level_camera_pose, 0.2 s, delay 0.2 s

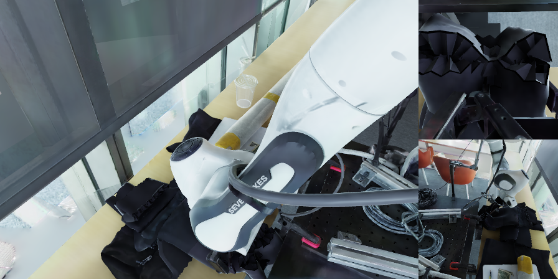R 69 691 300, 32 93 -19, -51 0 -86, 61. Camera 747, 0 69 72, 100 0 0
R517673325532593481449500414061

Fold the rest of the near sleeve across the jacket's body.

R517673325532593481449500414057
